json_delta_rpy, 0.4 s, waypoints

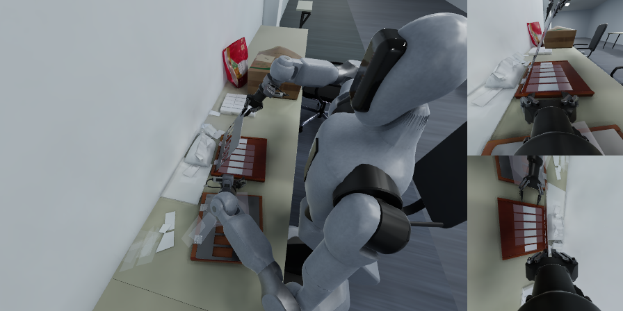R 411 -371 228, 54 7 -84, 83 9 54, 13. L 395 -154 22, 10 -86 -50, -99 -11 -1, 90. Camera 224 486 876, 18 -66 -73, -96 -26 0

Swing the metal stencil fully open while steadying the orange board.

{"right": {"position": {"x": 94.0, "y": 8.6, "z": 26.0}, "rotation": {"roll": -1.2, "pitch": 6.0, "yaw": 0.2}, "grip": 0.53}, "left": {"position": {"x": -2.0, "y": 3.4, "z": -9.8}, "rotation": {"roll": 1.1, "pitch": 0.8, "yaw": 0.5}}}
